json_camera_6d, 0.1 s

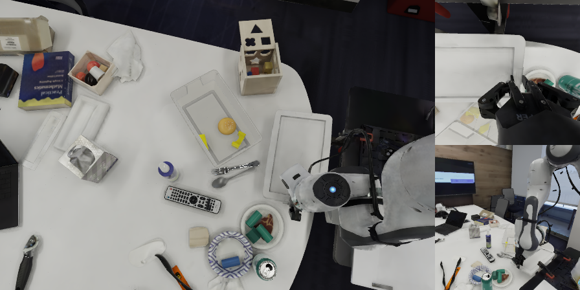R 248 182 875, 4 26 97, -20 95 -24, 27. Camera 992, 0 -26 -96
{"arm": {"position": [0.248, 0.182, 0.875], "rotation": [0.979, 0.184, -0.092, -0.201, 0.949, -0.242], "gripper": 0.027}}

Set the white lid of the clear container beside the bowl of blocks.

{"arm": {"position": [0.233, 0.187, 0.895], "rotation": [0.978, 0.201, -0.052, -0.208, 0.946, -0.250], "gripper": 0.000}}
